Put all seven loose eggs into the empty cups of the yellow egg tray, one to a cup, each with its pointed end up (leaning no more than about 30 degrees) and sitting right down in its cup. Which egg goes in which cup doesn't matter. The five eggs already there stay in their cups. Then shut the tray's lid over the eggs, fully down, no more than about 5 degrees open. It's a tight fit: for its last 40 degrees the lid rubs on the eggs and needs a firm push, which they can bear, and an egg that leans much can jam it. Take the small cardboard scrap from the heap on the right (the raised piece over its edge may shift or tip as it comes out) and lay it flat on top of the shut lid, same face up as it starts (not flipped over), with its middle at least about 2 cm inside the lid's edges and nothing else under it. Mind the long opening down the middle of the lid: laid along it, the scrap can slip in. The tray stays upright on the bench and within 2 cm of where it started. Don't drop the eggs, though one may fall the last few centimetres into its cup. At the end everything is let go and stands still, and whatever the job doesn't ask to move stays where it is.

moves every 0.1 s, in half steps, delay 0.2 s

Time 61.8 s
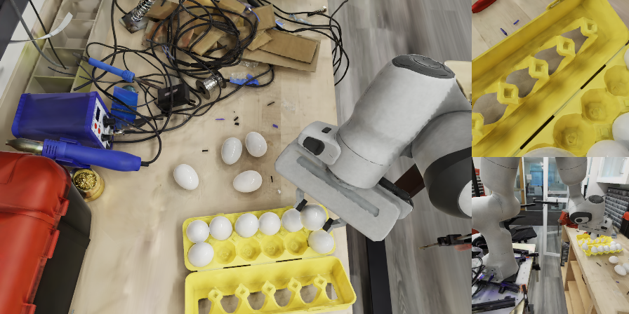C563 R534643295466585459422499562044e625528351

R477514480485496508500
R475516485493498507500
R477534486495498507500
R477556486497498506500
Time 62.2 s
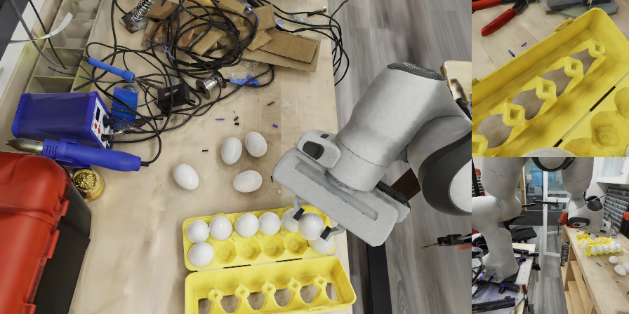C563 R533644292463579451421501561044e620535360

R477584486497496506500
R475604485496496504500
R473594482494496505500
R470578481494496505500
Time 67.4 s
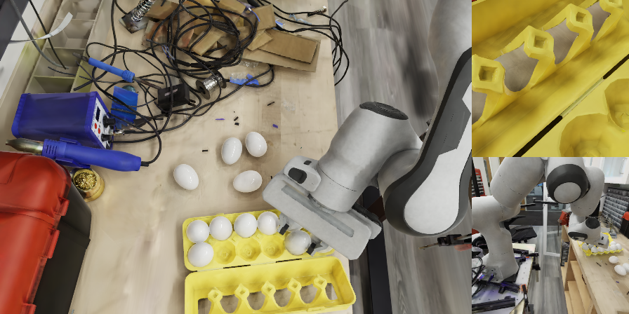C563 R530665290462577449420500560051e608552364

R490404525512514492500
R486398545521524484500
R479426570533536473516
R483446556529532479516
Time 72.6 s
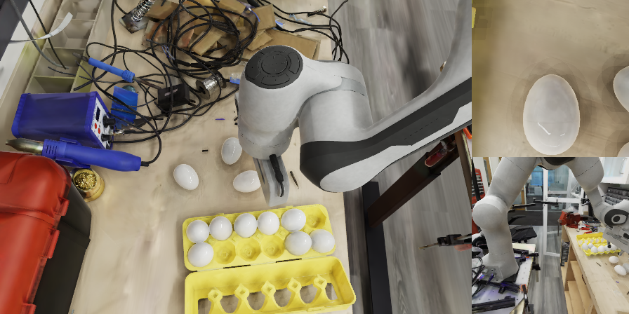C563 R514656325502600500476501597066e611538326

R469572498
R472556499
R472542499
R475534499
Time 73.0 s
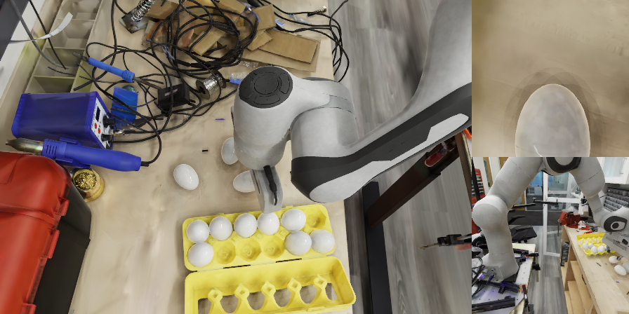C563 R513664325502600500476500597066e607543326

R476532497
R477532499
R477534499
R477532499
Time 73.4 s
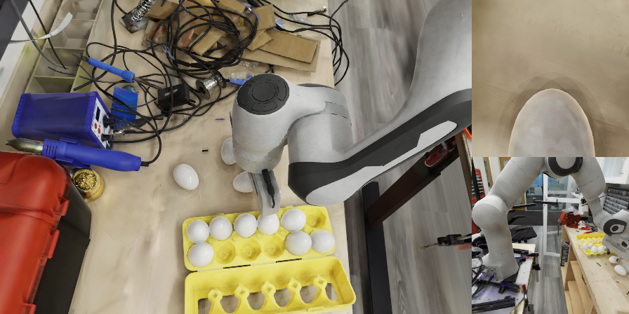C563 R512668325502600500476500597066e605546326

R477528499
R476524497
R476520497
R476518497
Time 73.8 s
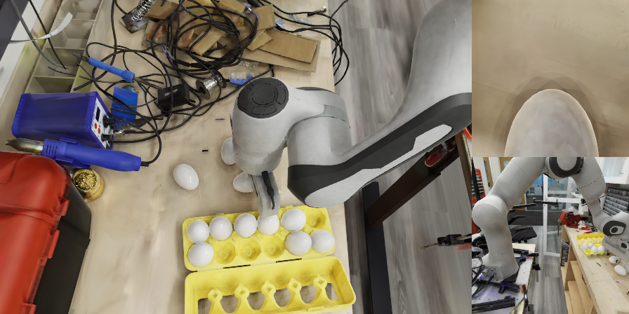C563 R512670325502600500476500597066e604547326

R480518499
R486514499
R492510500
hold
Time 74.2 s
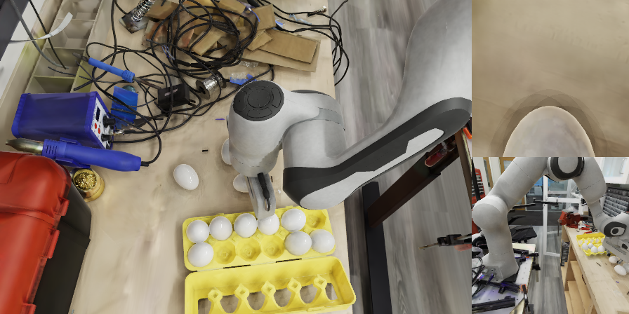C563 R510671324501600500476500597066e603549326

R501496499
R503494497499500501474
R504492499499500501474
R506494497499500501487
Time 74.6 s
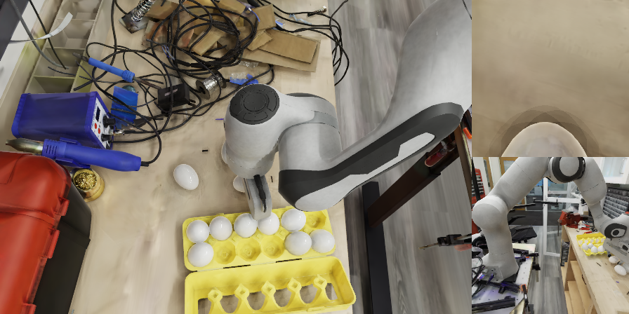C563 R509673325501600501476500597059e602551326

R507494499
R507494499
R507494499
R507486499500500500506
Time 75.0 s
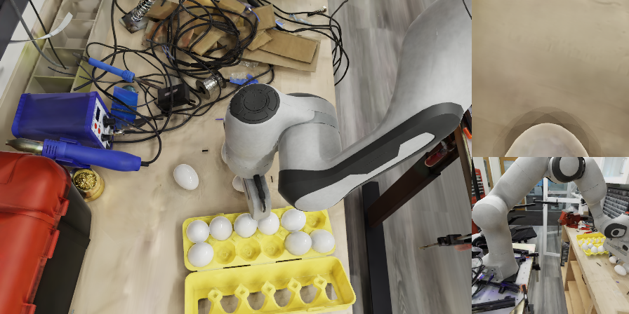C563 R508673324500600500476500597044e602551326

R508478500
R511450503500496500500
R515422505501492499500
R535412517500470497500
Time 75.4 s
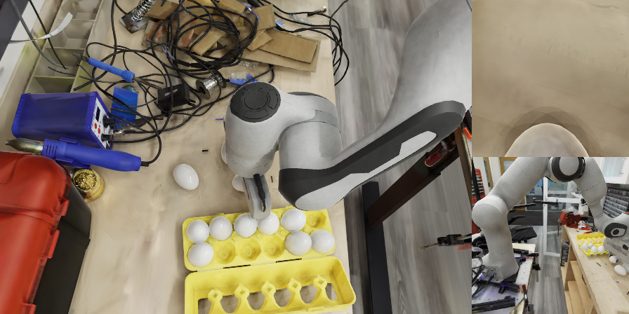C563 R508672324500600500477500597044e603550326

R555410531502448496500
R584436551502418496500
R607462568504396496500
R622484576506380497500
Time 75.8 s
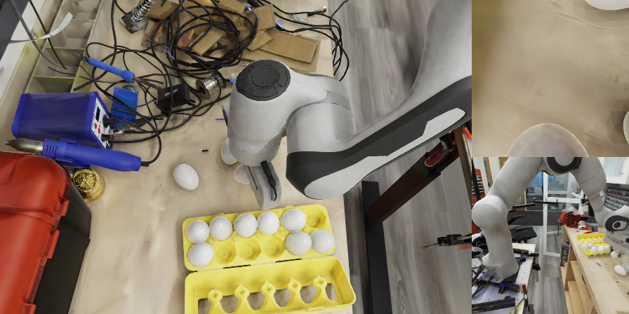C563 R510661326498600499463501593044e608542328

R626496580506372500500
R621498574506376500500
R613496568506382500500
R588504550506406500500
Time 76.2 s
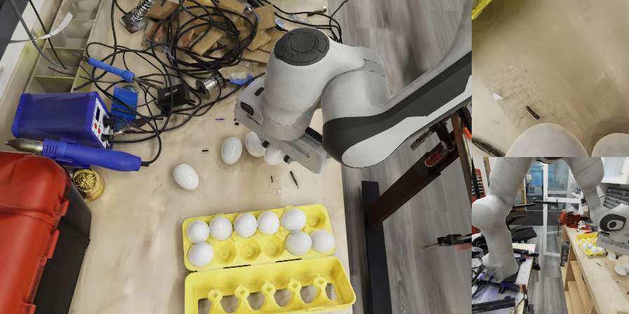C563 R525658336500600498418501557044e616533335

R568512536506428500500
R540534518506454500500
R521554508504472502500
R508556503503484500500
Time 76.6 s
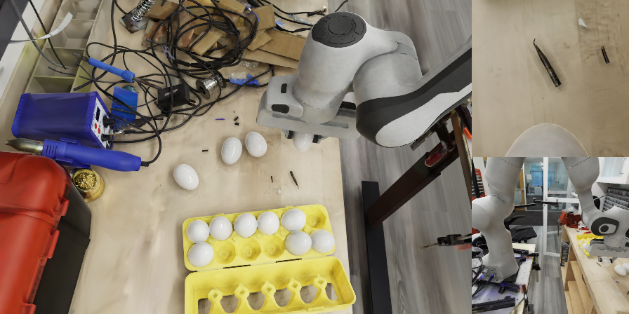C563 R537659344500600498402501518044e622528341

R500554503503488500500
R494548505504490499500
R491540508504492499500
R490534509504492499500
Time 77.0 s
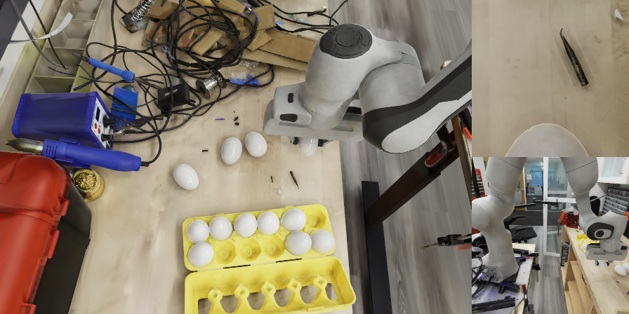C563 R541665344500600498400500510044e620530342

R487530509504494499500
R485526511506494500500
R485524511506494500500
R484522512506494500500
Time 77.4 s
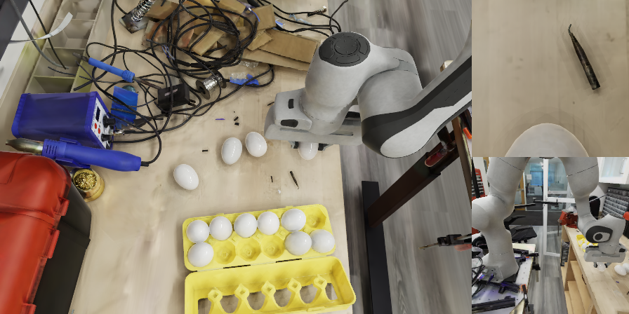C563 R542668343500600498400501509044e618531343

R484520512506494500500
R484518512506494500500
R484516512504494499500
R487516512504494499500
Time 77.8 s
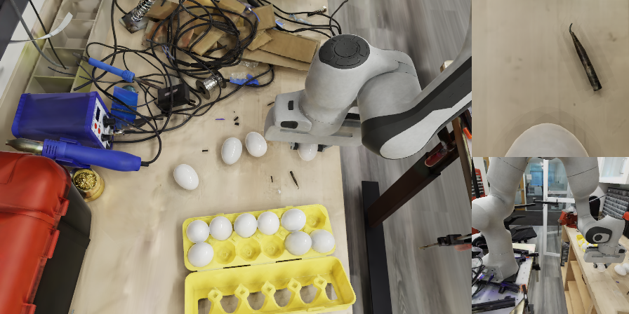C563 R542669343500600498400500509044e617532343

R487516512504494499500
R488516511
R491512508
R494506503
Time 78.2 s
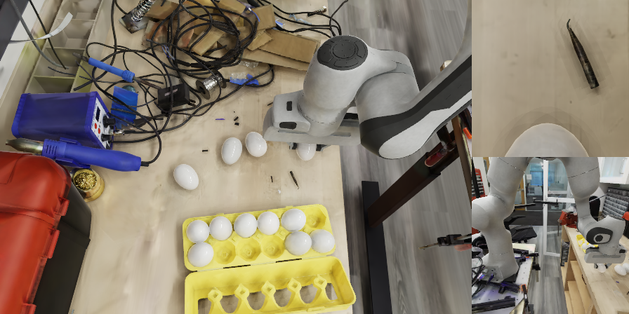C563 R541670344500600499400500506044e617533343

R497500500
R501496499
R504494499
R504494499
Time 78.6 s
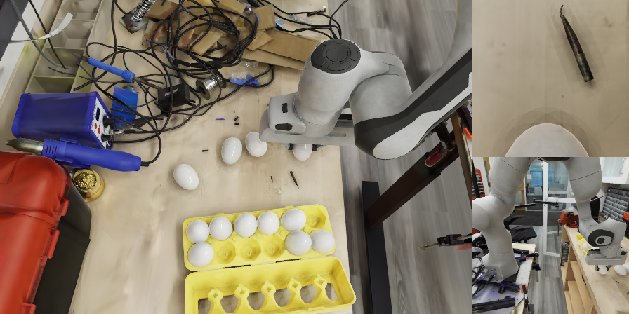C563 R539672345500600500400500505044e615534344

R504494499
R504494499
R504494499
R504494499
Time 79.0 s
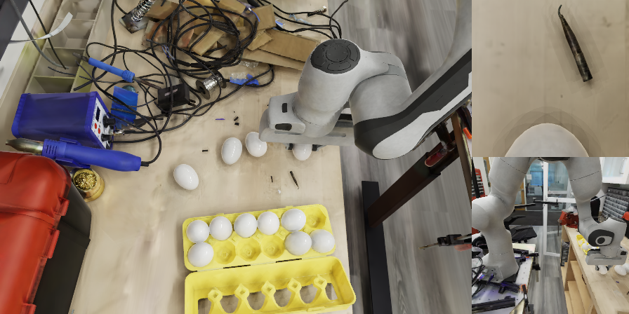C563 R539672345500600500400500506044e615534344

R503494497
R503494497
R503494497
R503496497
R503498497
R504500499
R504500499
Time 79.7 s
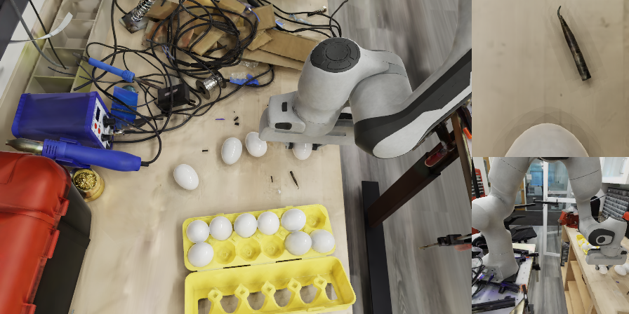C563 R539671345500600500400500506044e615534344

R504500499
R504500499
hold
hold
hold
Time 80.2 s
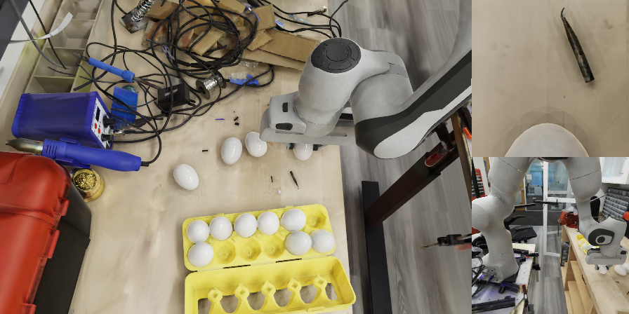C563 R540671345501600500400501506044e615534343

hold
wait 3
R499502501500502500523
R499502501500502500523
R499502501500500500515
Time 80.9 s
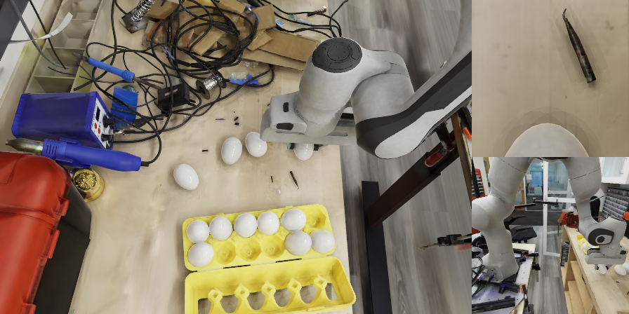C563 R540671345501600500400501506048e616534343

hold
hold
hold
hold
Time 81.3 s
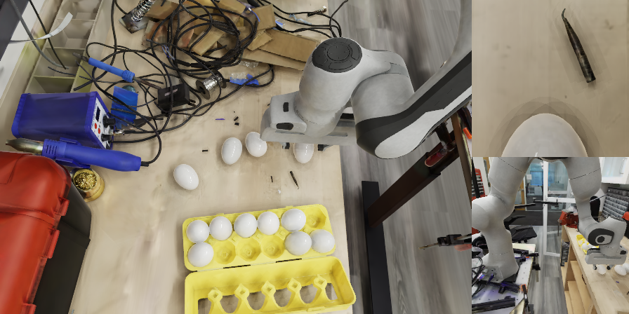C563 R540671345501600500400501506065e616534343

hold
R499502501503500500500
R499502501506500500500
R499504501518500500500
R499506499533500500500
R497506494552500498500
R496506490567500496500
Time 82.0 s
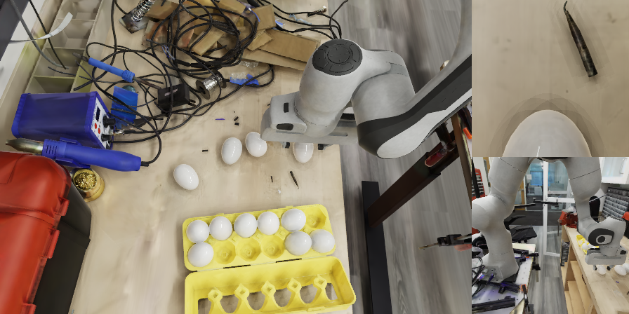C563 R540671346501600504400501506065e616534341

R495508488577500495500
R489510491581500494500
R480514496582500496500
R476518503584500497500
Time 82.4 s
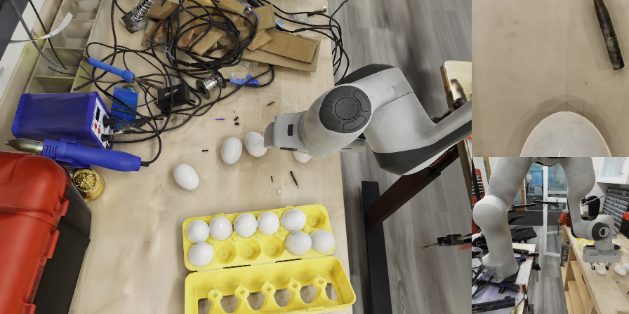C563 R542671345503593536400501506065e615534326

R474518507574500498500
R473518509565500498500
R473516509547500498500
R475512509533500500500
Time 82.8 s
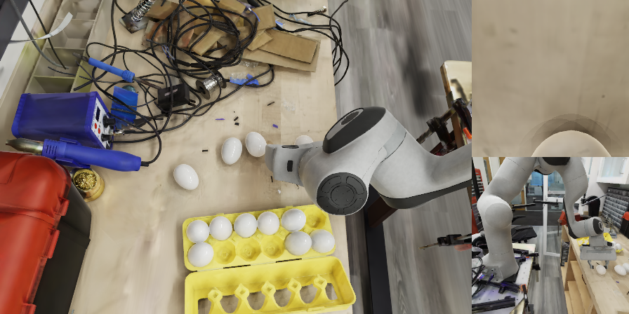C563 R543671344505573568400501506065e613541309

R478506509520498501500
R481502509513498502500
R484498506508500503500
R486498502507500502500
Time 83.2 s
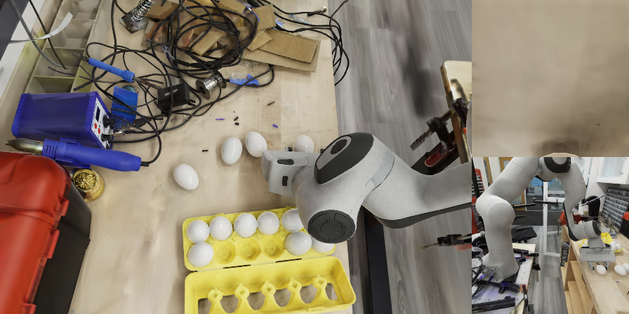C563 R542673344506563578400501506065e611547303

R489498499507500502500
R490502498506500500500
R493504498
R496506498
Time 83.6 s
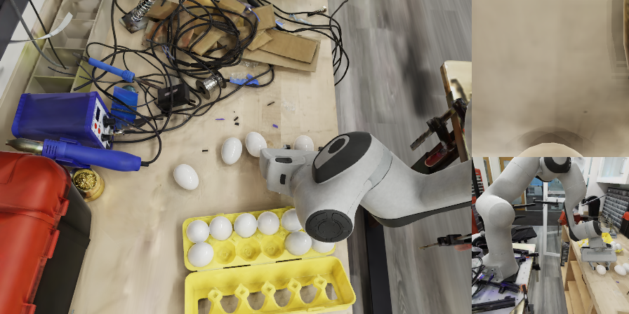C563 R540672345505561579400500507065e611547302

R499504501500500500475
R501502501500500500475
R501498501500500500488
hold
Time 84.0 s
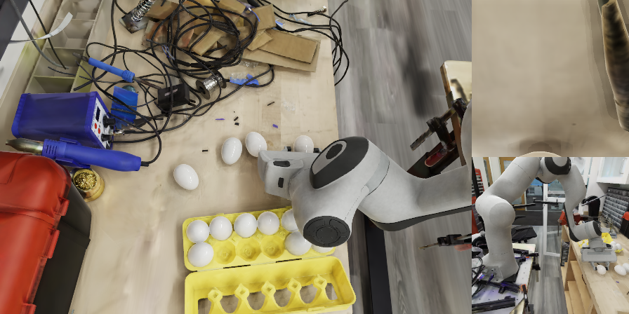C563 R539673345505560580400500506048e611549301

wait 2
R501492499497500500506
R501484499
R500448494494500500500
R498412489490500501500
R485370460469502501500
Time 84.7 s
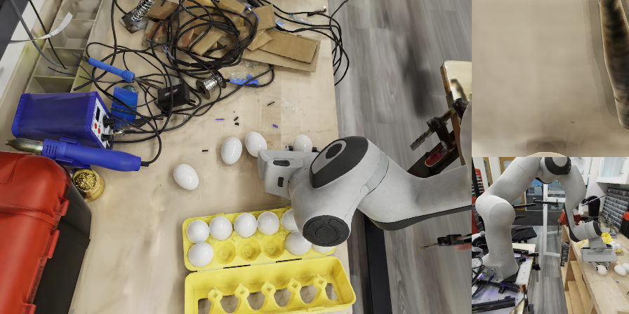C563 R539673345505559580400500506044e611548301

R476340435446502500500
R466348396412502501500
R457368372388504501500
R445410356371502506500
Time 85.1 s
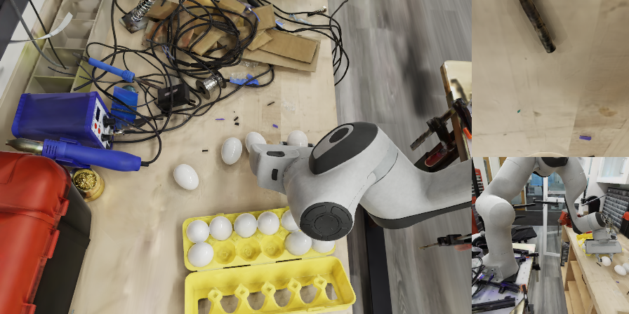C563 R533659339503569573400498507044e616540306

R432448353366502510500
R421478353368502514500
R410496352372502516500
R407502358380504516500
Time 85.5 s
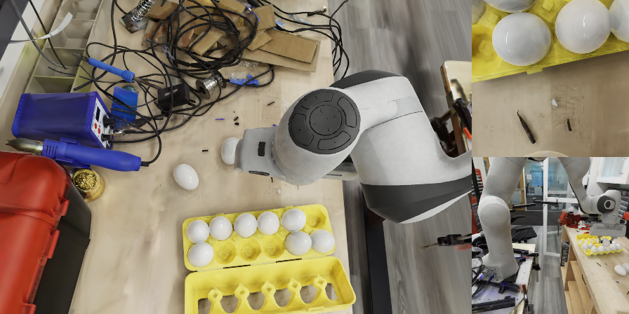C563 R526644316503599516401502510044e622529320

R402502365387504518500
R413500395411504515500
R425498422433504515500
R444494456457504512500
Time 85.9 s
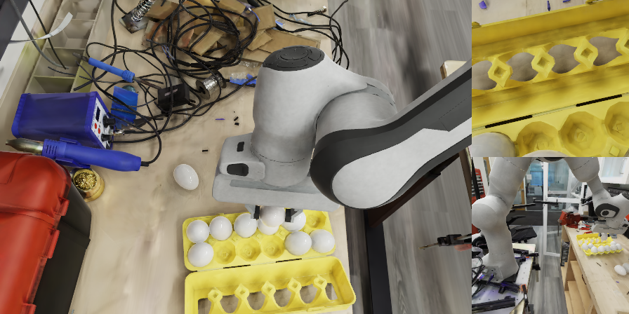C563 R516645294498590457401503511044e615534330

R462486475474502510500
R474480489485502508500
R482476495490500507500
R485484498491500508500
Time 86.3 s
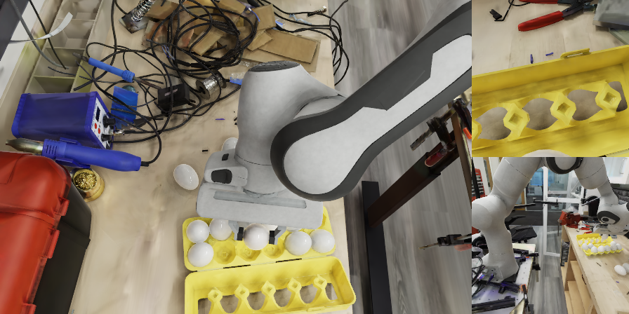C563 R510647287495580440401503512044e609540335

R486492499491500508500
R489520502493500507500
R490548504494500505500
R489574502496502504500
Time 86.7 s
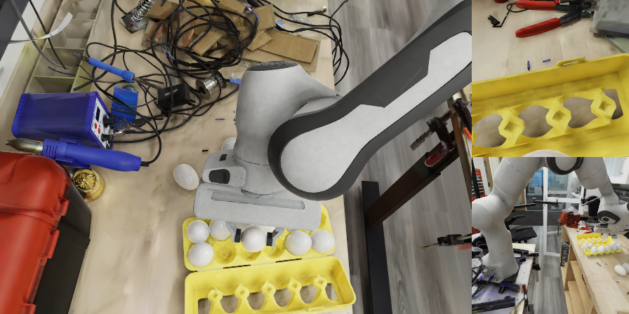C563 R509646286494578438401502512044e608541335

R487592501496502504500
R483578499495502507500
R480558499495502507500
R480532499495502507500
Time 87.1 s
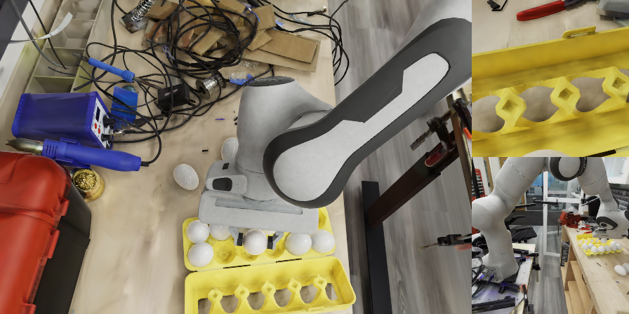C563 R510657286496578438401503511044e605546336

R479514500495502507500
R482504500497502508500
R483502502497502508500
R486502502497502508500
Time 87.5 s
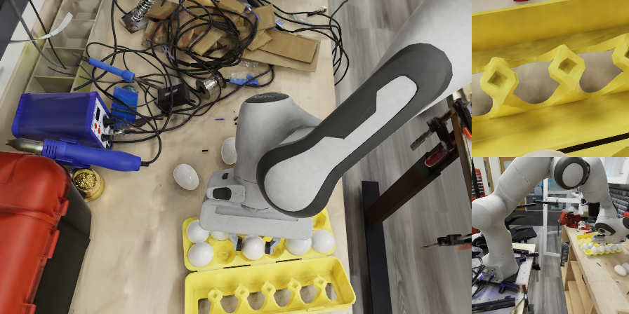C563 R510665286496578437401504511044e602551336

R486504502495502507500
R486500502495504507500
R486498502497504506500
R486498502497502506500
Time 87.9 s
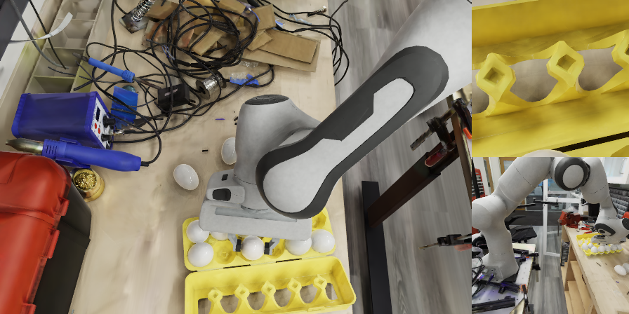C563 R510666286495578437401503511044e601552336

R486496502497502506500
R486496502497502506500
R489496502497502506500
R493496501
hold
